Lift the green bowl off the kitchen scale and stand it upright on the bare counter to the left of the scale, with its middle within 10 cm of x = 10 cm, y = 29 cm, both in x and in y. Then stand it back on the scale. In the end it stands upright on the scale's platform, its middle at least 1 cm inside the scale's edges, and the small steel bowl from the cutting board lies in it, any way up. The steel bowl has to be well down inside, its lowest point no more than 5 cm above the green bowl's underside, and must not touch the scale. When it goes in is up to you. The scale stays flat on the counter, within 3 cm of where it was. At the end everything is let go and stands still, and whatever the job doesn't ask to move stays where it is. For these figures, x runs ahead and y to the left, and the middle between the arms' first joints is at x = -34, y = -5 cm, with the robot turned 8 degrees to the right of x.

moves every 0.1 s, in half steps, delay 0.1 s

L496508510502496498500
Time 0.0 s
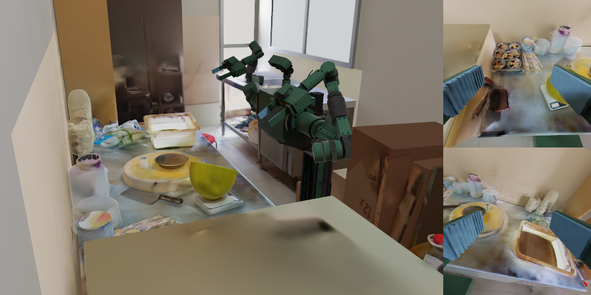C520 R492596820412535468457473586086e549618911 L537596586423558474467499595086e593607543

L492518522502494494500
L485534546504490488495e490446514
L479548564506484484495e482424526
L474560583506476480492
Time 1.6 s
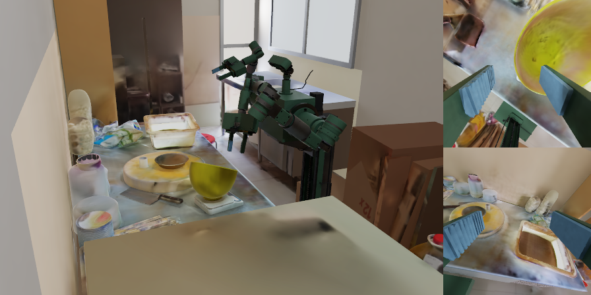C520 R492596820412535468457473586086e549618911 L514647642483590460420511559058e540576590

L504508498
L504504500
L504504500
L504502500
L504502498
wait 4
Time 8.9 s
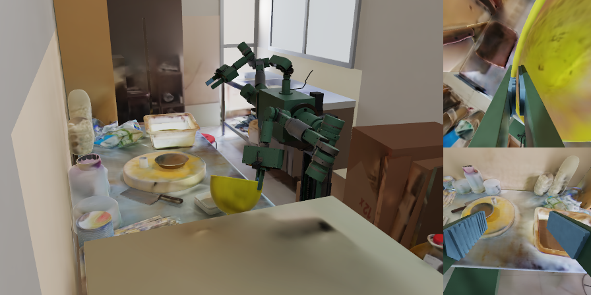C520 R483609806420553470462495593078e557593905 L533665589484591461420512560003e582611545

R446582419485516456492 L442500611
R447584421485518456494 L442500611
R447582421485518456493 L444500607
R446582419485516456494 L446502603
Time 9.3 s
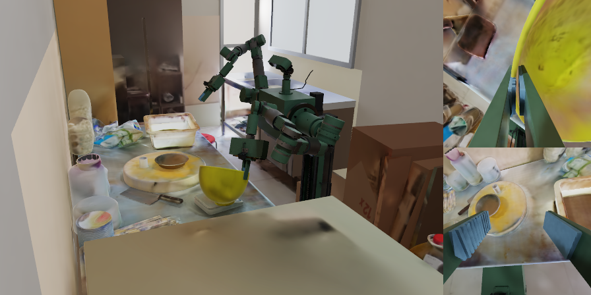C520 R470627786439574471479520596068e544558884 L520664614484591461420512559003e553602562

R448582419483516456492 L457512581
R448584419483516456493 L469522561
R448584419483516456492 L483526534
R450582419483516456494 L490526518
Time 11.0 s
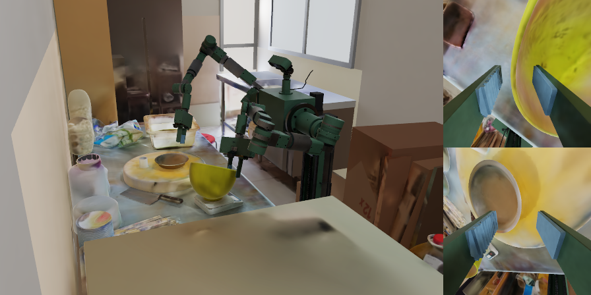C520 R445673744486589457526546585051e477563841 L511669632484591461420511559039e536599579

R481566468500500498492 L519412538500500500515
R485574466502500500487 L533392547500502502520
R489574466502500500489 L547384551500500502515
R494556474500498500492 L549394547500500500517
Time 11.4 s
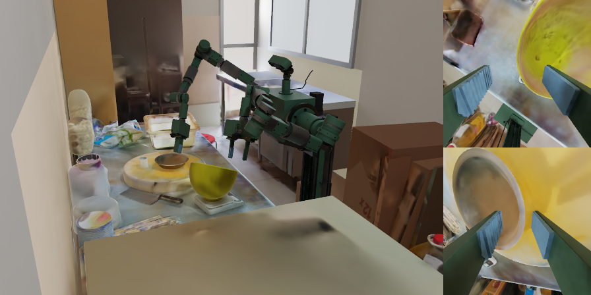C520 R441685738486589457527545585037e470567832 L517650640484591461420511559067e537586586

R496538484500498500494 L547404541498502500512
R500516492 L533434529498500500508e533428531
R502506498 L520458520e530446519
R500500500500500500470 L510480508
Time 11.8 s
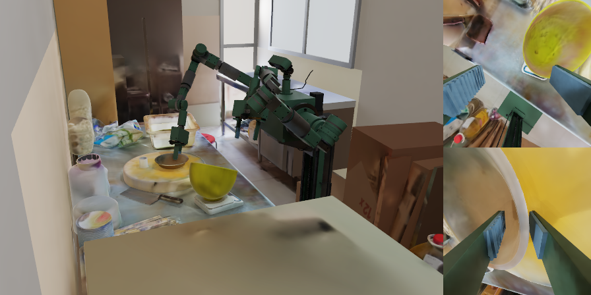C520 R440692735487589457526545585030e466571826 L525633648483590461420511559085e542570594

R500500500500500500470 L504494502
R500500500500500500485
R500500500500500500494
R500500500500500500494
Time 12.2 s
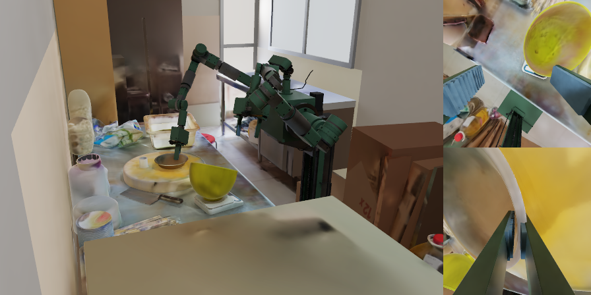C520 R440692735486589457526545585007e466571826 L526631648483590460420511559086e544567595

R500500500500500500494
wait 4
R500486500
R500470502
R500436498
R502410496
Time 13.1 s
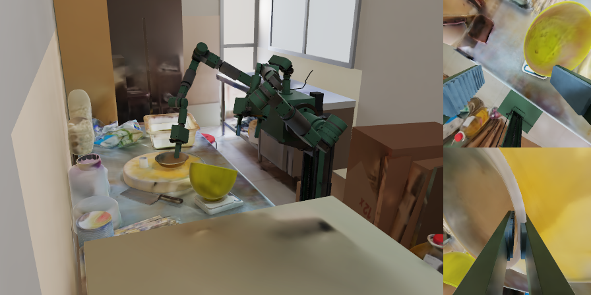C520 R441688735487590458526544586007e468568827 L526631648484590460420511559086e544567595

R514388482500502500494
R527376469
R551392445502502500494
R569412427504504500494
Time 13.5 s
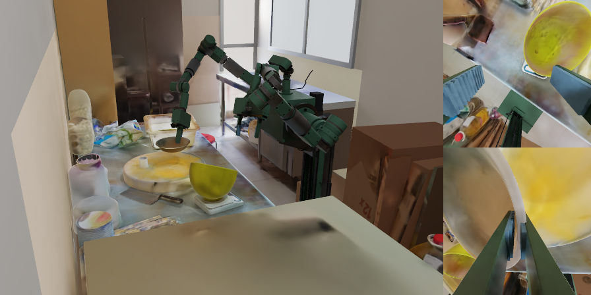C520 R445665730486590458528544585007e477559829 L526631648484590460420511559086e544567595

R582444414504502500494
R592470408506502500494
R596488404506504498494
R596498402506504498494
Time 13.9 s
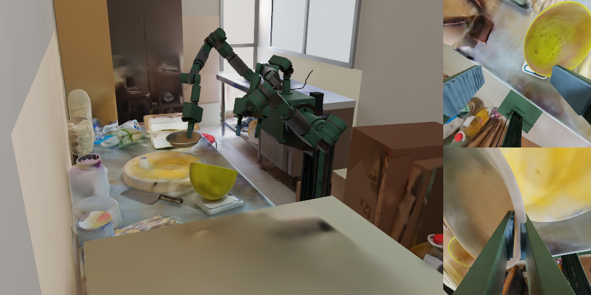C520 R463655712486591462531541586007e488548811 L526631648484590460420511559086e544567595

R596502402506502500494
R598500402506502500494
R598502404506504500494
R598502404504504500494
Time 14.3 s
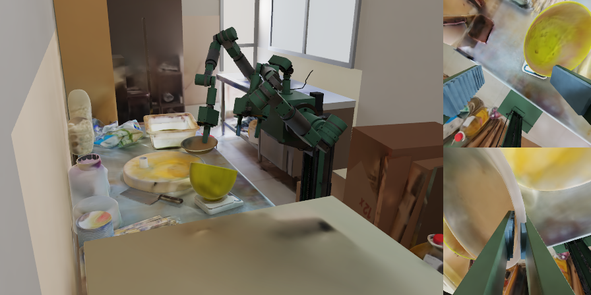C520 R483655692486593466535537586007e500544788 L526631648484590460420511559086e544567595

R586502414504502498494e536516417
R577502425504502498494e521524430
R557502447
R533502467502500500494
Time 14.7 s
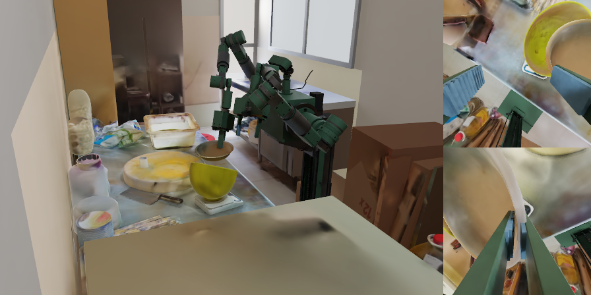C520 R500654675486594468538535586007e508546771 L526631648484590460420511559086e544567595

R516502486
R504500496e490508496
Re488506500
hold
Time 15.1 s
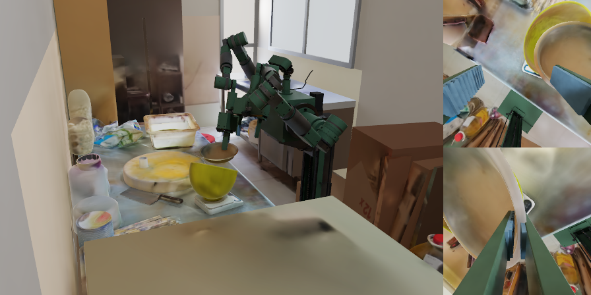C520 R503655672486594469538534586007e510547768 L526631648484590460420511559086e544567595

hold
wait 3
R496512492
R492522486
R485546472
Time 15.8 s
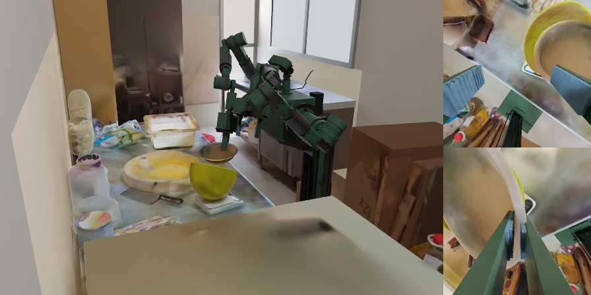C520 R503655671486594469538534586007e509548767 L526631648484590460420511559086e544567595

R481566462
R481586460e463564443
R483598460e459574441
R489586470
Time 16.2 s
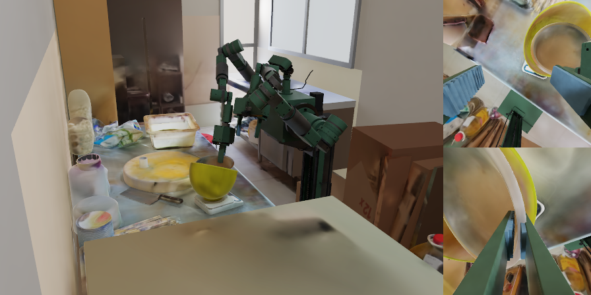C520 R498670663486594469538534586006e504558757 L526631648484590460420511559086e544567595

R496570482
R498548490
R500536494e476534488
R498524496e472530495
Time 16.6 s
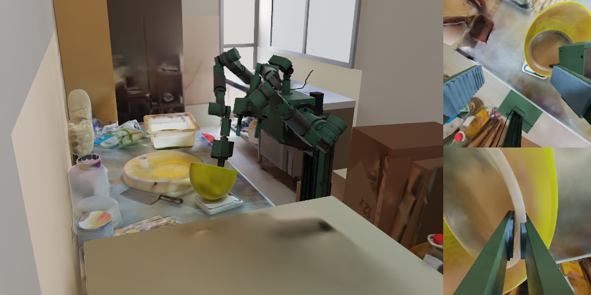C520 R497683660486594469538534586006e500567750 L526631648484590460420511559086e544567595

R500516496
R500508498
hold
hold
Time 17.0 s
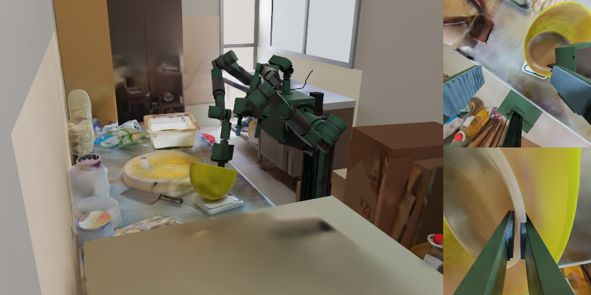C520 R497686659486594469537534586006e497570749 L526631648484590460420511559086e544567595

hold
hold
R498498498500500500514
R498498494500500500506
R498498494502500500505
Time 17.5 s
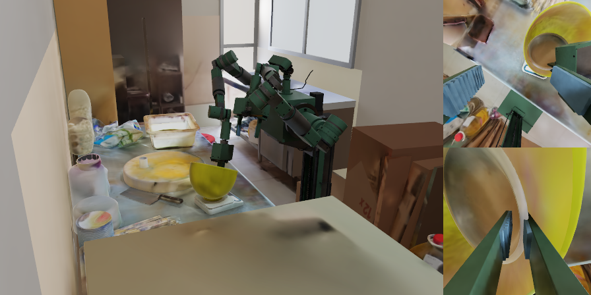C520 R496686658486594468538535586014e497571749 L526631648484590460420511559086e544567595

R498498496e478518502
R500486502e474508512
R504474508
R508444520
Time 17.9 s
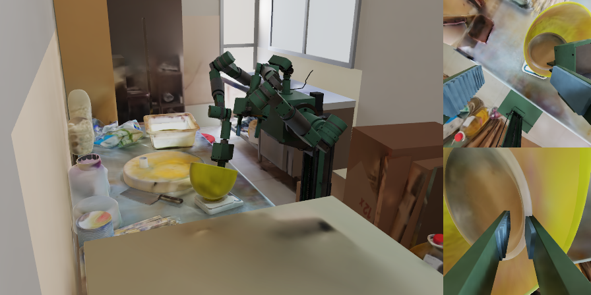C520 R497684658486594470537533587017e494571751 L526631648484590460420511559086e544567595

R513420528
R517398544498500502514e499440564
R521386556498500502514e501434578
R521394554498500500519
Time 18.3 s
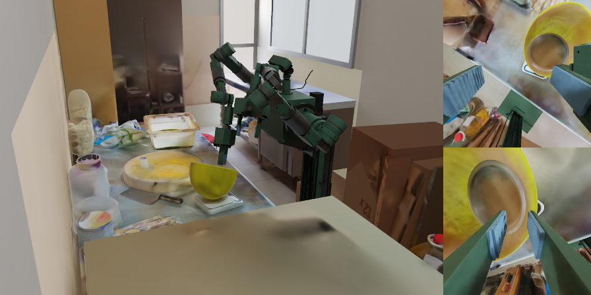C520 R500667665486594469537534586029e495562760 L526631648484590460420511559086e544567595

R521410552500500500515
R515438538500500500510
R508460522500500500505
R504482512
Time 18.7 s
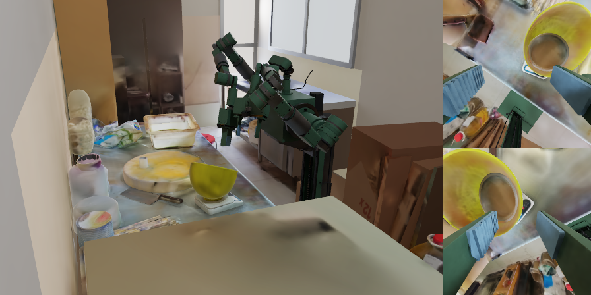C520 R504651674486594469537534586050e497552772 L526631648484590460420511559086e544567595

R500496504
hold
hold
hold
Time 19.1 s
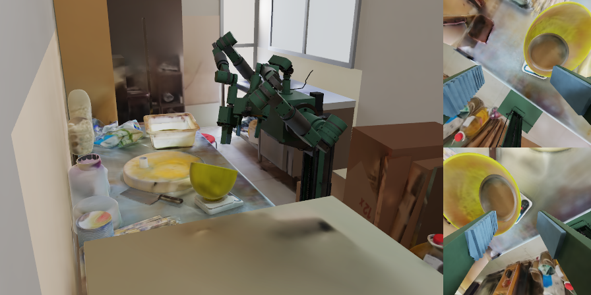C520 R504649676486594469538534586051e497551774 L526631648484590460420511559086e544567595

hold
hold
hold
hold
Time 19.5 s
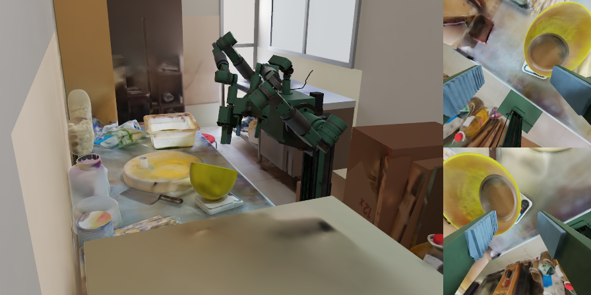C520 R504649676486594469538534586051e497551774 L526631648484590460420511559086e544567595

hold
hold
hold
hold
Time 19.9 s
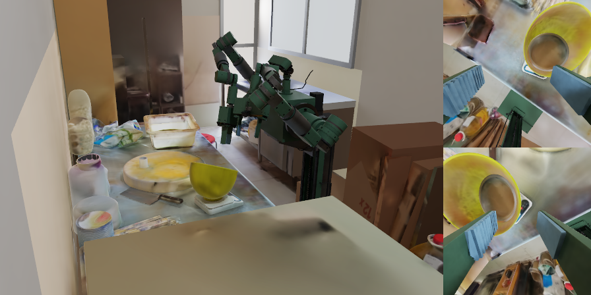C520 R504649676486594469538534586051e497551774 L526631648484590460420511559086e544567595

hold
hold
hold
hold
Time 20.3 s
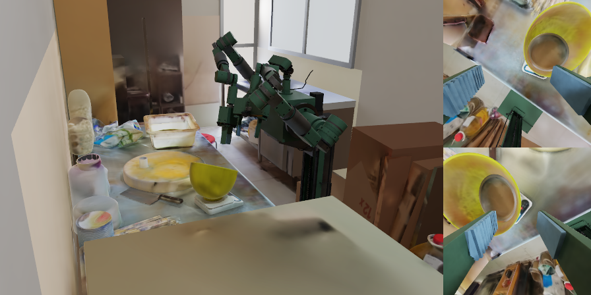C520 R504649676486594469538534586051e497551774 L526631648484590460420511559086e544567595

done
